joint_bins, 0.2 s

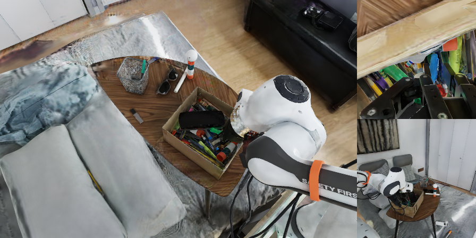R joints 4 -42 4 -166 14 139 8, 360 72 73, 21 17 -96, 12 97 19, 25. Camera 239 341 764, 35 -29 -89, -65 -76 0

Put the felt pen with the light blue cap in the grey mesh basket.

129 130 128 126 129 132 128 72
